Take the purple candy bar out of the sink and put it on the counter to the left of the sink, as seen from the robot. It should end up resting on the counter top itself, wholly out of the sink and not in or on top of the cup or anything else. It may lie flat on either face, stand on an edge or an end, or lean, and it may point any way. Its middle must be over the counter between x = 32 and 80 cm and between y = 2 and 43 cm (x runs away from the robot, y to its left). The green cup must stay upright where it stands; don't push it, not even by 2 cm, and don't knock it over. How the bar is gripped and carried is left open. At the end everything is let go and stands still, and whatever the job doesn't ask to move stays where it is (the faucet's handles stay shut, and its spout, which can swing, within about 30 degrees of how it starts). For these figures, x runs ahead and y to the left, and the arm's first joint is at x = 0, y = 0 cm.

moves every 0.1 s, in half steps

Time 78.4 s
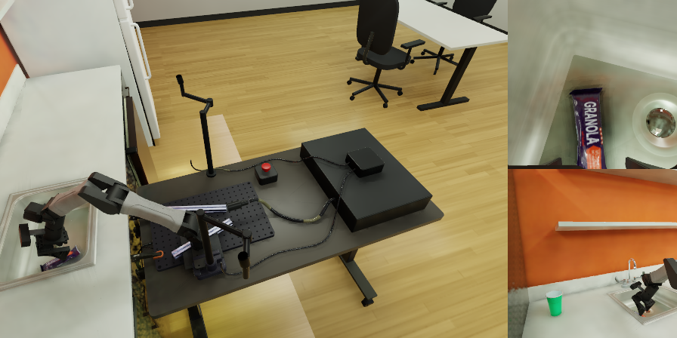C545 R309776399461587470442502581072

R480546473
R490540483502506497500
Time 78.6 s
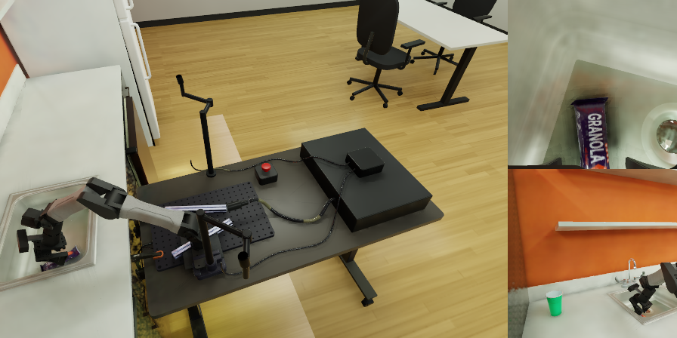C545 R308780396462587469441503581072

R495528496501506498500
R491516506502508501500
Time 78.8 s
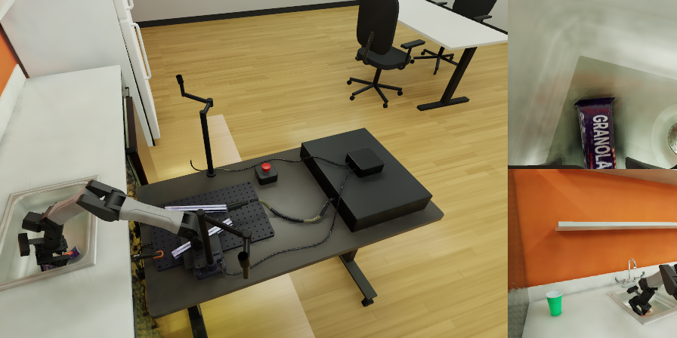C545 R309783395463588469441504581072

R490510507503508502500
R490506507503506502500
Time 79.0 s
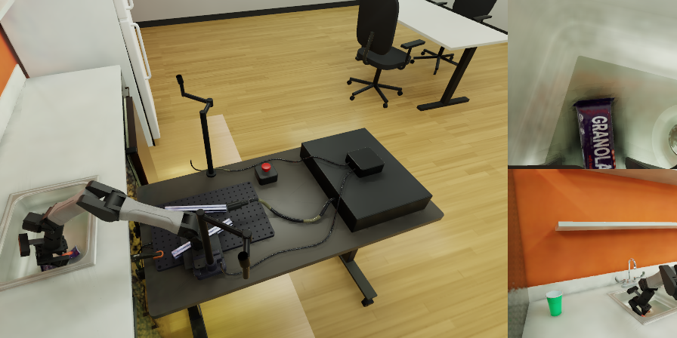C545 R308783395463588469442504581072

R493506507503506502495
R493508507503506502495
